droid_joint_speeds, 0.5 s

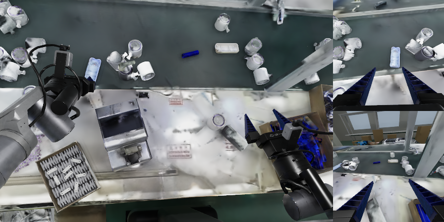R joints 31 -18 14 -118 -3 4 -83, 337 -214 142, 95 15 -29, 16 -99 -1, 103. L joints -29 65 -52 -80 28 18 39, 491 383 72, 71 -6 -70, -10 -100 0, 78. Camera 144 212 824, 28 -16 -95, -5 -99 15

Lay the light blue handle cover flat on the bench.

[0.00, 0.00, 0.00, 0.00, 0.00, 0.00, 0.00, 0.00, -0.28, -0.12, -0.32, 0.31, 0.26, -0.18, 0.18, 0.24]
